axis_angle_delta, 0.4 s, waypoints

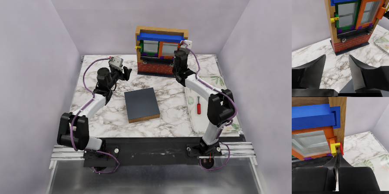R 525 -188 257, 95 -29 -13, -29 -96 1, 0. L 432 152 254, 87 -49 -3, -49 -87 0, 60. Camera -167 47 949, 50 -1 -87, -2 -100 0

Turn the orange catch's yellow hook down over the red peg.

right position: -0.6 -0.6 2.1; rotation: 0.03 -0.97 -0.24 1.7
left position: 0.0 0.0 0.0; rotation: -0.12 -0.98 -0.15 0.1; gripper: 6.0
